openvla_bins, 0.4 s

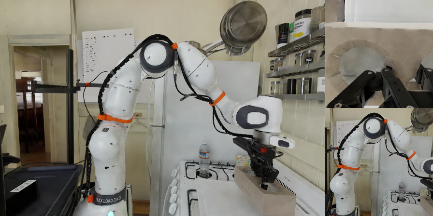R 390 301 633, -4 100 9, -1 -9 100, 34. Camera 502, 4 -99 -9

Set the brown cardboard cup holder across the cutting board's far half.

162 134 140 127 141 128 0
